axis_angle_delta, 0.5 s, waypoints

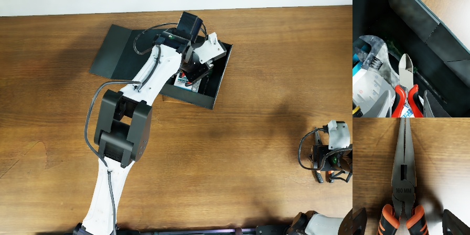R 223 -374 14, 33 1 -94, -2 -100 -2, 67. L 487 -36 72, 20 -43 -88, -90 -44 1, 29. Camera 6 54 924, 36 -1 -93, -4 -100 0

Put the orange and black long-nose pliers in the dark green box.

right position: -0.1 0.0 0.0; rotation: -0.48 0.81 0.33 0.3; gripper: 0.0
left position: 0.2 -0.2 -2.2; rotation: -0.25 -0.11 -0.96 1.4; gripper: 0.0
